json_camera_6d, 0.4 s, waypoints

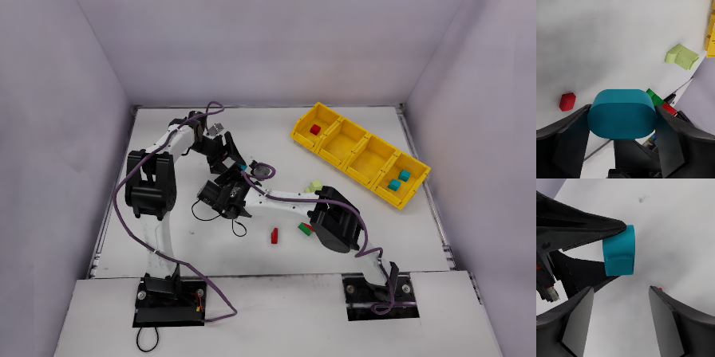R -109 0 955, 12 -54 83, 70 64 32, 54. L -111 -40 1004, 66 29 69, 71 -53 -46, 63. Camera 931, 1 -51 -86
{"right": {"position": [-0.109, 0.000, 0.955], "rotation": [0.709, -0.540, -0.453, 0.695, 0.642, 0.324], "gripper": 0.054}, "left": {"position": [-0.111, -0.040, 1.004], "rotation": [-0.235, -0.794, 0.561, 0.710, -0.534, -0.459], "gripper": 0.063}}

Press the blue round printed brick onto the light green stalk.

{"right": {"position": [-0.109, 0.000, 0.955], "rotation": [0.709, -0.541, -0.453, 0.696, 0.641, 0.324], "gripper": 0.054}, "left": {"position": [-0.110, -0.036, 1.006], "rotation": [-0.233, -0.783, 0.576, 0.713, -0.541, -0.446], "gripper": 0.022}}
